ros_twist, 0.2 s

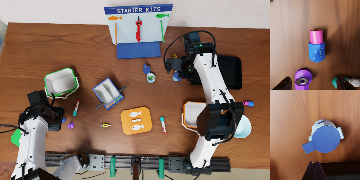R 427 -211 109, 2 3 -100, 99 -17 1, 0. L 192 376 82, 1 17 -98, 100 -10 -1, 45. Camera 145 6 874, 25 1 -97, 3 -100 0

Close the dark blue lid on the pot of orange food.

right_twist: {linear: {x: 0.024, y: 0.004, z: 0.008}, angular: {x: 0.00, y: 0.04, z: -0.33}}
right_gripper: {position: 0.000}
left_twist: {linear: {x: 0.000, y: 0.000, z: 0.000}, angular: {x: 0.00, y: 0.00, z: 0.00}}
left_gripper: {position: 0.046}
